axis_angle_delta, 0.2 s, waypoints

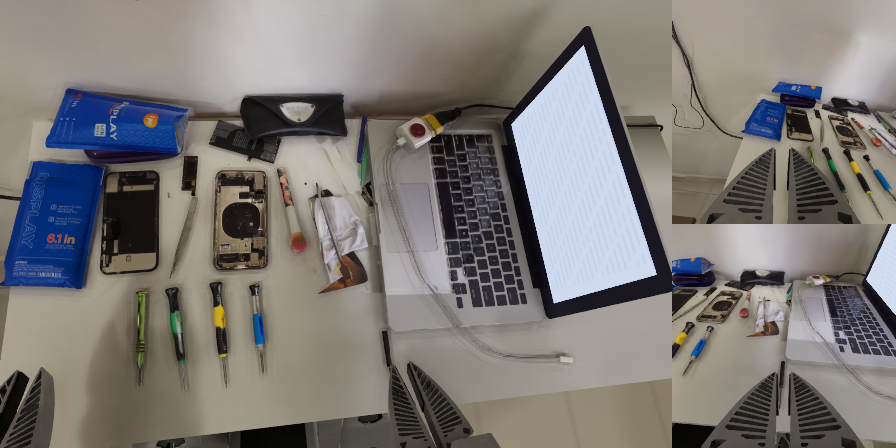R 357 -163 52, 74 5 -67, 7 -100 0, 14. L 387 240 95, 88 -8 -46, 1 -98 17, 17. Camera 369 -2 609, 32 -16 -93, -10 -99 13

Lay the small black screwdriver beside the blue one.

right position: 0.1 0.1 0.0; rotation: 0.71 0.00 -0.70 0.1; gripper: 1.6
left position: 0.0 0.0 0.0; gripper: 1.8
